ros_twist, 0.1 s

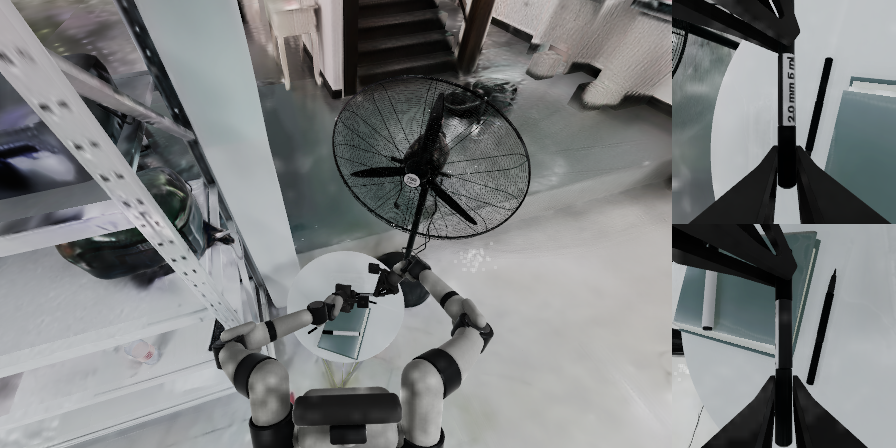R 459 -141 91, -26 61 -75, 92 -7 -38, 12. L 460 -49 89, 49 -53 -69, -79 7 -61, 13. Camera -73 2 1182, 64 1 -77, -3 -100 -3

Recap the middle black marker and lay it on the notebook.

right_twist: {linear: {x: -0.001, y: -0.019, z: 0.000}, angular: {x: 0.00, y: 0.01, z: -0.04}}
right_gripper: {position: 0.000}
left_twist: {linear: {x: 0.005, y: 0.009, z: -0.003}, angular: {x: -0.01, y: 0.05, z: 0.01}}
left_gripper: {position: 0.025}
